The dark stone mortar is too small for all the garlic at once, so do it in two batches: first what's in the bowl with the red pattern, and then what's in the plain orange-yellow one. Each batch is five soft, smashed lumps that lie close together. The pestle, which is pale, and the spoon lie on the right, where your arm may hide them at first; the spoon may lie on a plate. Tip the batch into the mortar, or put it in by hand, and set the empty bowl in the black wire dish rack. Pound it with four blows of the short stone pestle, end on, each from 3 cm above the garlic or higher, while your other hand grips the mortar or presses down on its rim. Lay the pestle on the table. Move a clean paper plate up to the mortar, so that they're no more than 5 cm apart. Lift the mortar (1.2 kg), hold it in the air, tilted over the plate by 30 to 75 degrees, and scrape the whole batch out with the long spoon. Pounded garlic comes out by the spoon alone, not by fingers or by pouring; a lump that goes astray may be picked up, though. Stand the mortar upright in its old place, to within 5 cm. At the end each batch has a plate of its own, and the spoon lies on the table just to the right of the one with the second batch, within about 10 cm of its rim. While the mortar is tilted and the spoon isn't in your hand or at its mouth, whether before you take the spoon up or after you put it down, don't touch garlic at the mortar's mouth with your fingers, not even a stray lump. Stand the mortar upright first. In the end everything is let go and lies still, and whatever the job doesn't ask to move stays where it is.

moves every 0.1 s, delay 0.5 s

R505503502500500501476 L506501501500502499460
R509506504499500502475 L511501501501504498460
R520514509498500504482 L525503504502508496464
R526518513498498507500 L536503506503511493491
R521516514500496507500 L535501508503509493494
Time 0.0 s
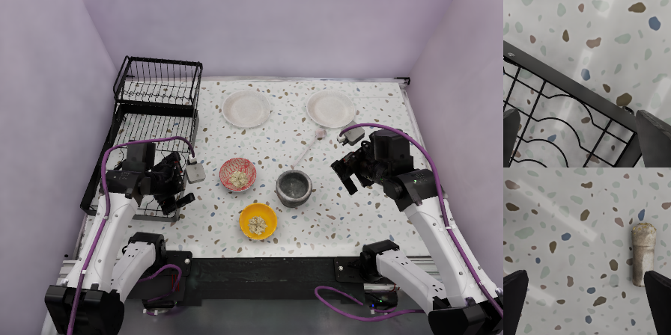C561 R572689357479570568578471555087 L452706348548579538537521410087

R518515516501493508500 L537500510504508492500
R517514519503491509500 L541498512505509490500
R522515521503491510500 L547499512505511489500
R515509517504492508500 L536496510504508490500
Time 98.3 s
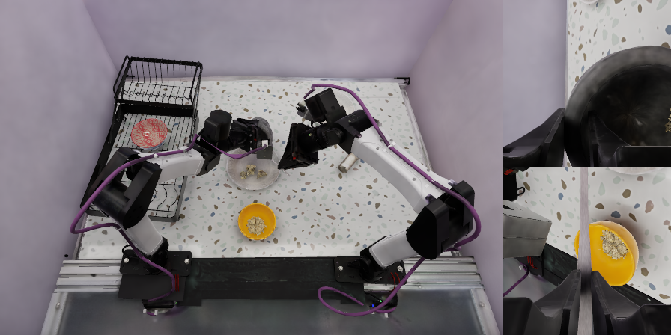C561 R522688357441578520580559506010 L509697399578532554501585448017

R513508487497502498491 L505469507512501492490
R511510490496502498491 L506469506512501492490
R509512491496502497491 L507469506512501492490
R509513491495501498491 L507470506512501492490
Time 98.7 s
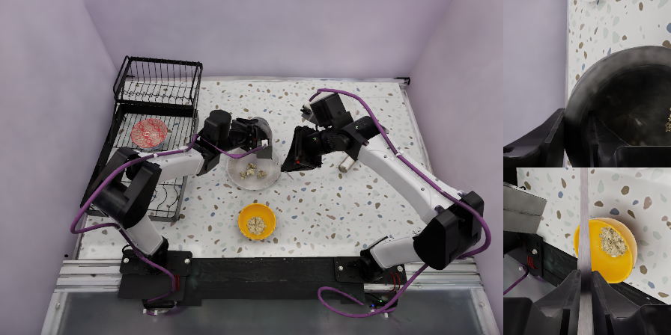C561 R524687355441577523580560506010 L508697399578532554502585448017

R509513491495501498491 L507470505512501492490
R509512490495501498491 L507469506512501492490
R508510491496501498491 L506470506512501492490
R506505493497500499491 L506470506512501492490
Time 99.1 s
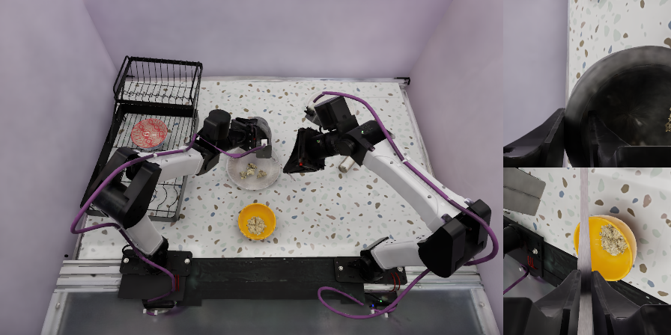C561 R525685353440576525580560506010 L508697399577532555502585448017

R504502495 L506470506512501492490
R503502496 L506470506512500492490
R501502496 L505470507512500492490
R500502496 L505470507512500492490
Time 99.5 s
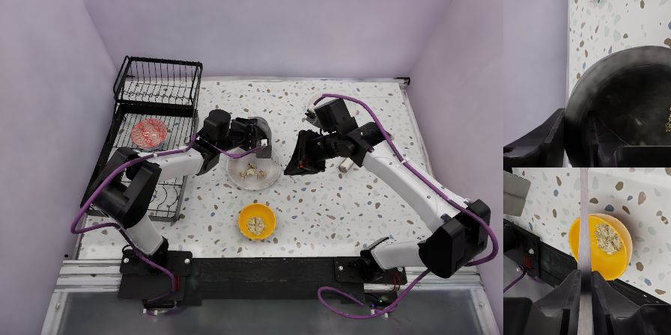C561 R526688353441577524580559505010 L508697399578532555502585448017

R500501498 L505470507512500492490
L505470507512500492490
L505470507512500492490
L505470507512500492490
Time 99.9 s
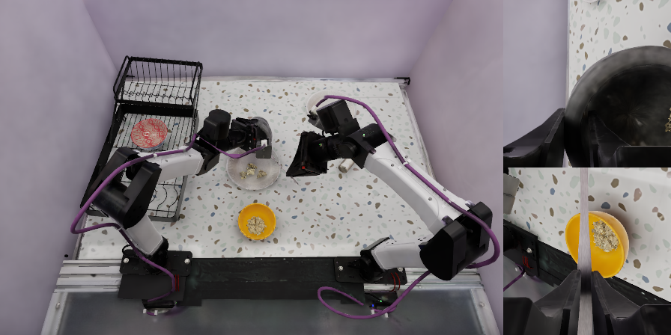C561 R527688352442578524581559503010 L508697399578532554501585448017

L505470507512500493490
L505470507512500493490
R500498501502501500491 L504470507511500492490
R500496502504502501491 L504470507511499492490
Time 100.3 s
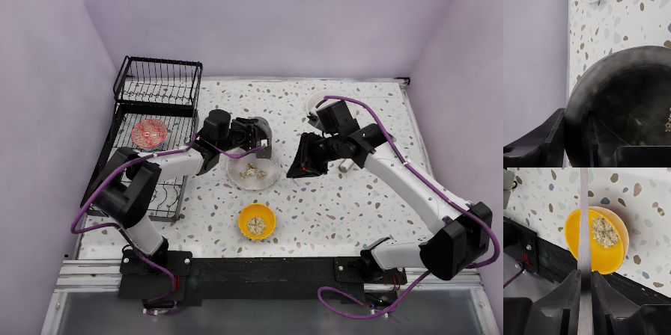C561 R527688351442578523581559503010 L508697399578531554501586448017

R499491505508504503491 L504470507511499492490
R498487508512505504491 L505471507511500492490
R495486513513505504491 L503471508511499492490
R493487517511505504491 L503471508511499492490
R491492518508504503491 L505470507511500492490
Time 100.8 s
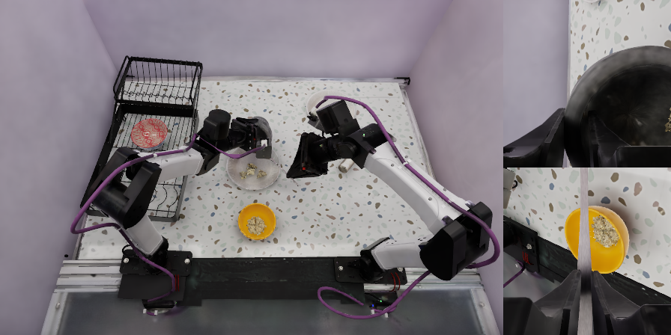C561 R527688351442578522581559503010 L508697399578531554501586448017

R490495517507503502491 L504471507511500492490
R490497516506503501491 L504471507511500492490
R489498516505503501491 L505471507511500492490
R490498513505502501491 L505470507511500492490
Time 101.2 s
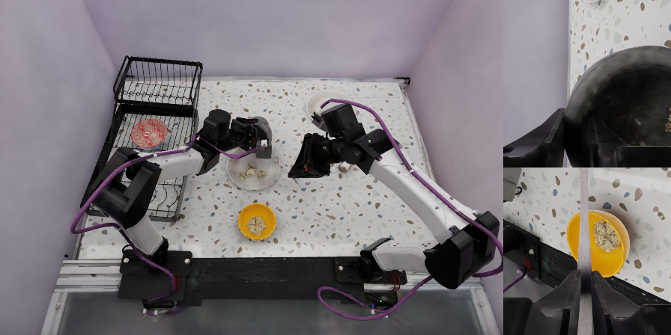C561 R528686352441575530579561505010 L508697399578531554501586448017

R492496512504502501491 L505470507511500492490
R493495510505502501491 L505470507511500492490
R493495509504501501491 L505471507511500492490
R493495509504501501491 L505471507511500492490
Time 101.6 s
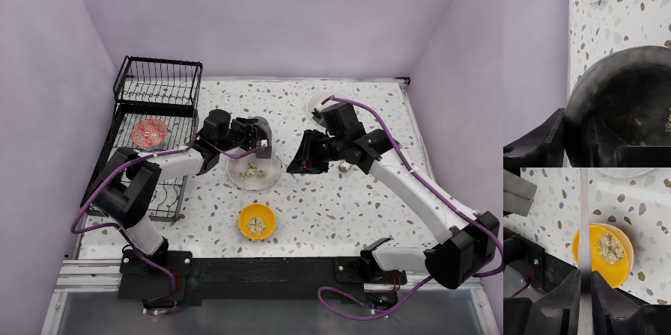C561 R527686354440573533579562505010 L508697399578531554501586448017

R493495508504501501491 L505471507511500492490
R494495507504501501491 L505470507511500492490
R496494506503501501491 L505471507511500493490
R498494505 L505470507512500493490
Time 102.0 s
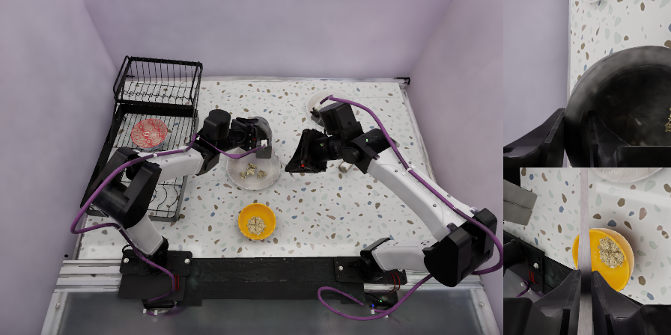C561 R526686355441573533579561505010 L508697399578531554501586448017

R499495503 L505470507512500493490
R499496502 L504470507512500493490
R500496501 L504470508512500493490
R500497500 L504470508512500493490
